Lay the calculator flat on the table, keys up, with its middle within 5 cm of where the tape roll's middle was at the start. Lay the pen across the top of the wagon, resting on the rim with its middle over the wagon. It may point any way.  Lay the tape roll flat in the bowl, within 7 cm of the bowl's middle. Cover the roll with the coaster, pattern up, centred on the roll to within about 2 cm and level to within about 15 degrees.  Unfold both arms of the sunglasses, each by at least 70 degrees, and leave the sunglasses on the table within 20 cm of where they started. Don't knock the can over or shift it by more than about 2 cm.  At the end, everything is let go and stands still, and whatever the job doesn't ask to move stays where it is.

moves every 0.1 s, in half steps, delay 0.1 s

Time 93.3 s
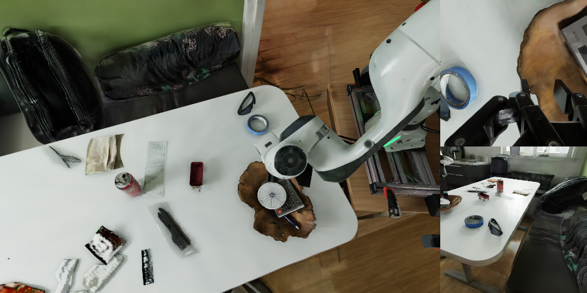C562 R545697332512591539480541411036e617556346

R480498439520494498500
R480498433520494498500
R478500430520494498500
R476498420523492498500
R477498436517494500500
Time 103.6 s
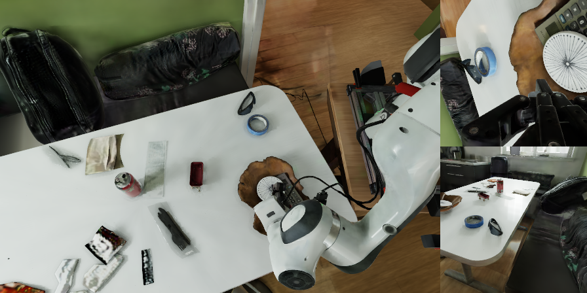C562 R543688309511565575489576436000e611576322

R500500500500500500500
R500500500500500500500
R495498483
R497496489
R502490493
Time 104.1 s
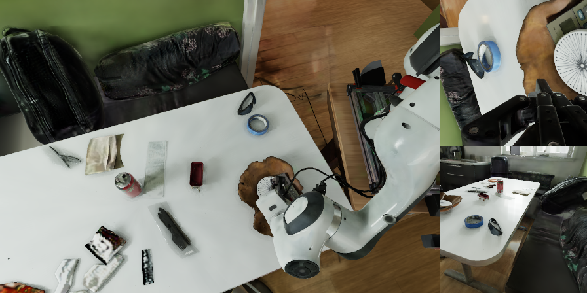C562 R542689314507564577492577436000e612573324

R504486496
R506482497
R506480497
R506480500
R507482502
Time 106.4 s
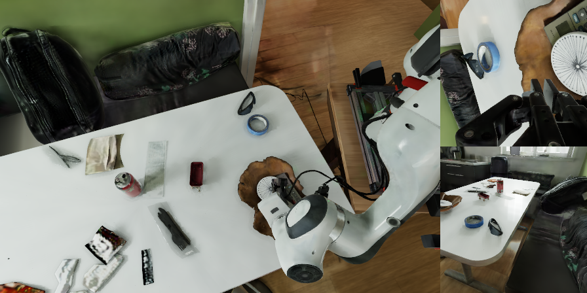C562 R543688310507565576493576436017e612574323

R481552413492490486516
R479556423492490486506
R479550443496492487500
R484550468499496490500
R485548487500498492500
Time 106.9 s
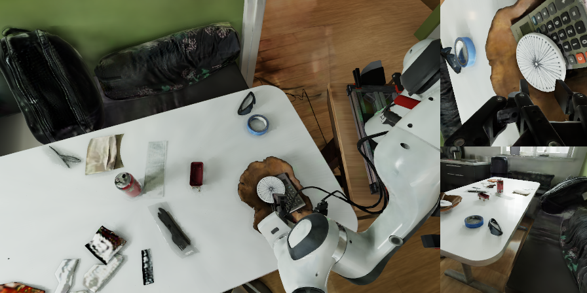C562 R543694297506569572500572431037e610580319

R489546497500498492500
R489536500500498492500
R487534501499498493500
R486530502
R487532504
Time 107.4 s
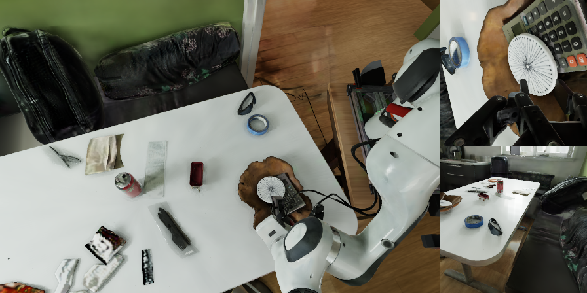C562 R543699298507568573501573431037e609584317

R487532507
R488534508
R491532508
R491526505
R493522504
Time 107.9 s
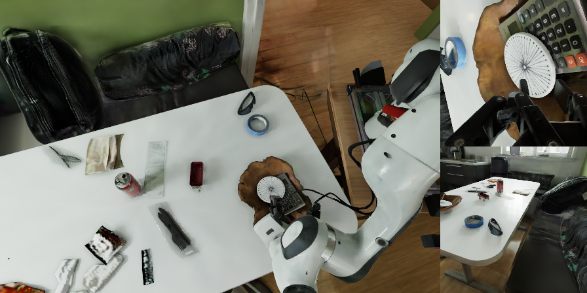C562 R542702299507569572501572431037e608585318

R491518503
R491516503
R491516503
R491516503
R491514503
R493510501
R493506498
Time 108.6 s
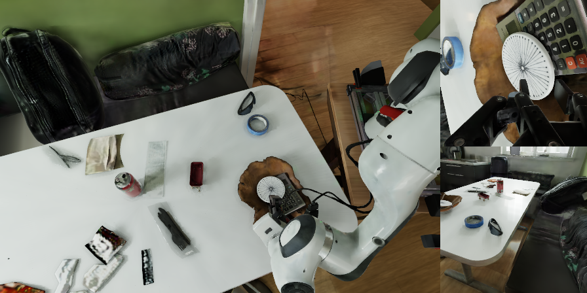C562 R542704299508569572503572431037e607586318

R493500496
R496498496
R497498497
hold
hold
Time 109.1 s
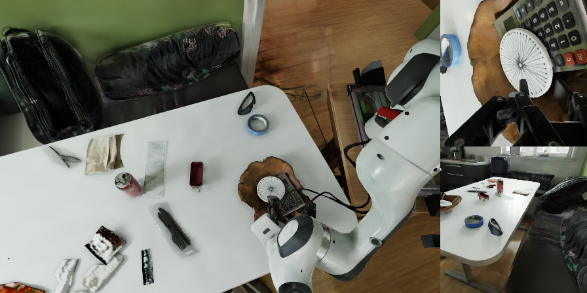C562 R541705299508569572504572430037e607587318

hold
R504498502
R504498502
R503496500
R503496500
R503496500
R503496500
R503498500
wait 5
R497510503
R497520506500500503500
R497526511
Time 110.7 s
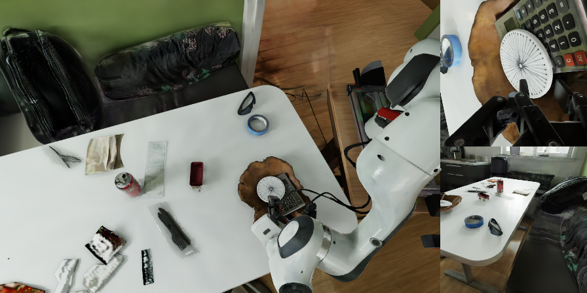C562 R542705299508569572504572431037e607587317

R497528517
R495526513
R495524513
R497522514
R497518514
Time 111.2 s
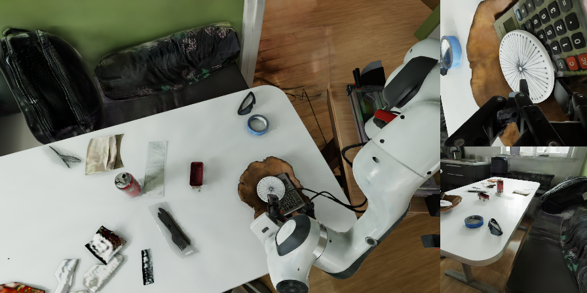C562 R542708301509568573504573432037e606589317

R497518514
R498518516
R498516516
R498514516
R500512514
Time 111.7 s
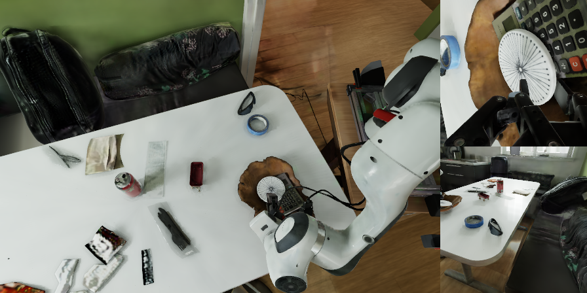C562 R541709303509568573504573432037e606589317

R500510511
R500508508
R500508508
R500506508
R498504507
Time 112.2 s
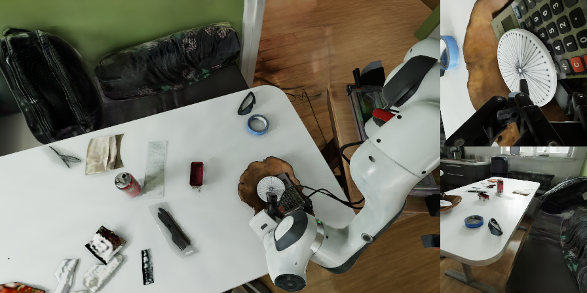C562 R542710304509568573504573431037e606589318

R497498506
R499494501
R501492499
R503494497
R503498497
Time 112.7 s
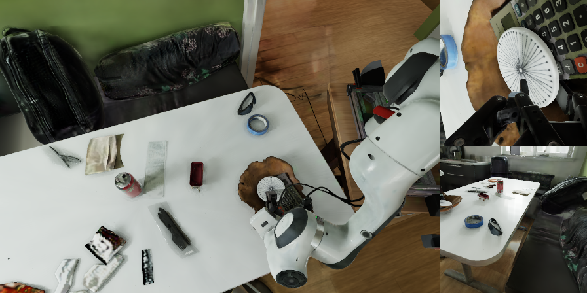C562 R541711305507569572503572431037e606588318

hold
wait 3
R500498506506500497500
R498492510511500497500
R498488516518498496500
R497486520526498495500
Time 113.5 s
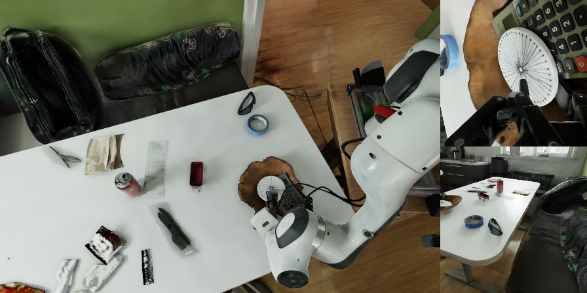C562 R542710305507568573503573432037e606587318

R497484517530496491500
R497486514531496489500
R497486511531494487500
R493486510530492488500
R490486510526492486500
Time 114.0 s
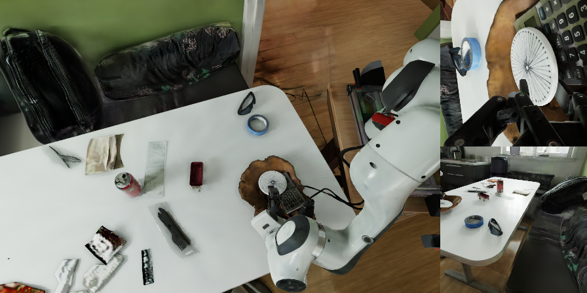C562 R543706309508556582506582443037e606591316

R490486510523490484500
R490490504517492486500
R489492500512494489500
R487496495507496493500
R489496494506498494500
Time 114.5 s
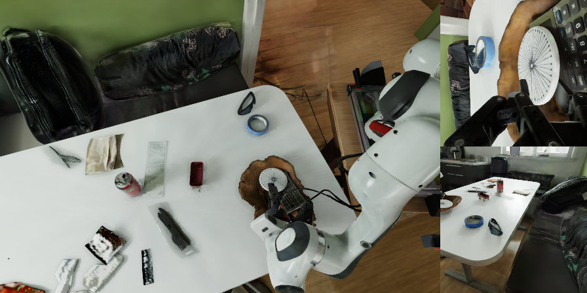C562 R543705312508549587513586451037e606595314

R489496494506498494500
R492496494506498494500
R493500493504498496500
R495500491
R496500493
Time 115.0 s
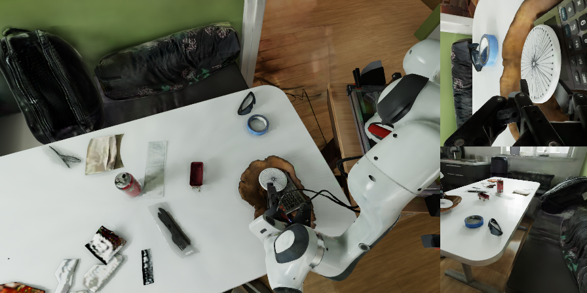C562 R542704312508546588515587453037e606597313

R499500496
hold
hold
R506500500
R506500500
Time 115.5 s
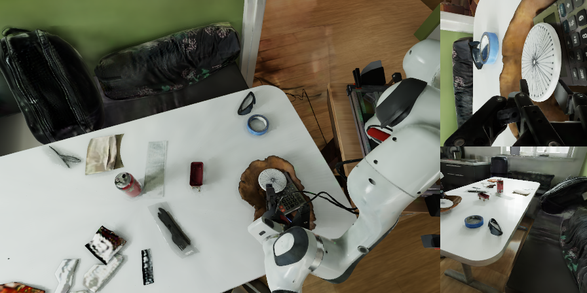C562 R541704311508546589515587454037e606598312

R504498502
hold
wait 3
R506496506504504502500
R510492513506506503500
R511492517508508503500
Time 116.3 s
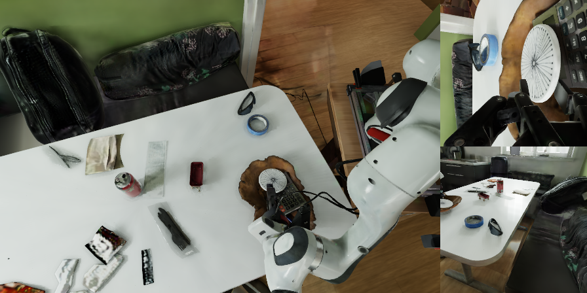C562 R542704311509545589515587454037e606598312

R511492517510508504500
R507496513507506504500
R507498513508506506500
R508500514508506506500
R508502512507506507500
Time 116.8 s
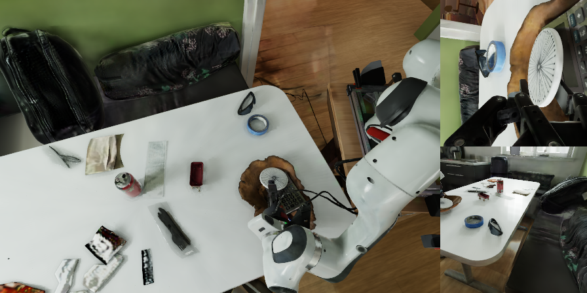C562 R544702314512542590515589457037e606598312

R508504514506506506500
R508506517506508506500
R507506516504506504500
R505508511504504504500
R504510507504504504500
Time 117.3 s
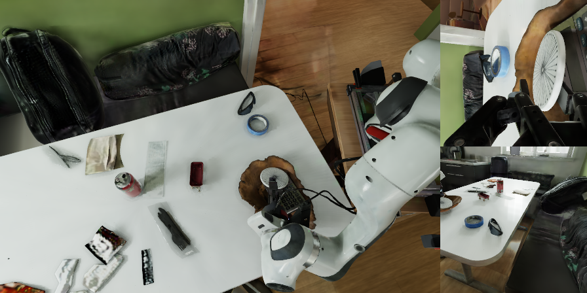C562 R544701316515540590513590458037e606599313

R504508504
R504510504
R503510503
R501510501
R500506500
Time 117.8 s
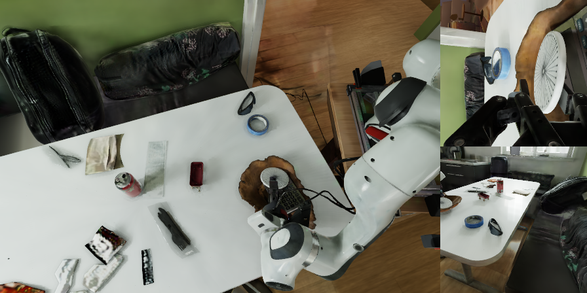C562 R545702317515539591512590459037e606599313

hold
hold
R497498497
R497498497
hold
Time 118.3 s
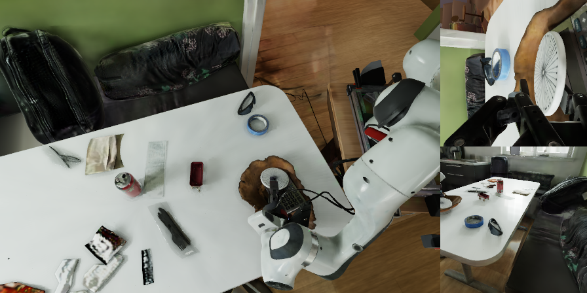C562 R545702317516539591511591460037e606600312

hold
hold
hold
R500500500500498500463
R500500500500498500463
R500500500500498500465
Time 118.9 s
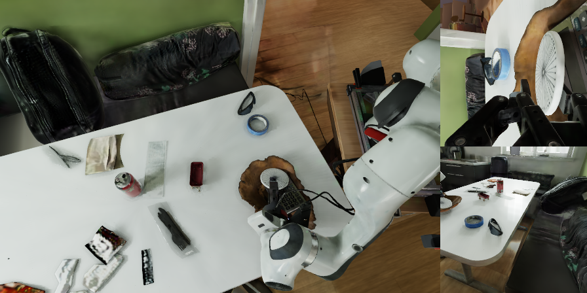C562 R545702317516539591510591459030e606600312

R500500500500498500476
R500500500500498500486
R500500500500498500491
R500500500500498500491
R500500500500498500491
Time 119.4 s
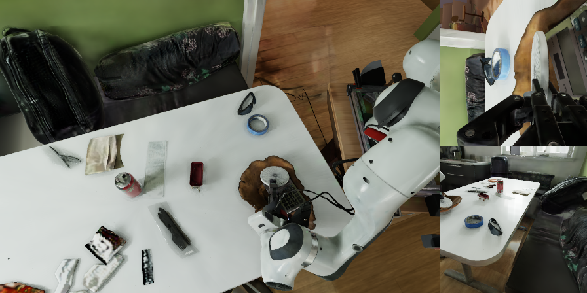C562 R545702317515539591511591460009e606600312

hold
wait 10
R499466501497492500491
R499432501496484501491
R501402504493474501491
R505380509490468501491
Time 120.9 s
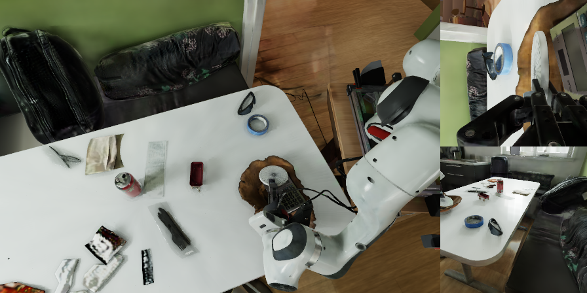C562 R544699317510539592511591460009e607595313

R512396541490466501491
R517420573489464500491
R520448591490466498491
R522472607493470498491
R521486612492472500491
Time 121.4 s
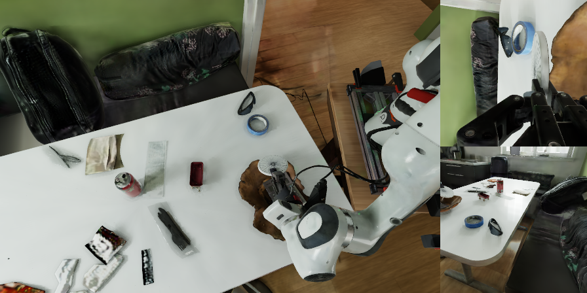C562 R542685323489543589518589459009e615573320

R518494615490474501491
R516494587491482503491
R515492585491482503491
R509490582491480505491
R505492592490478507491
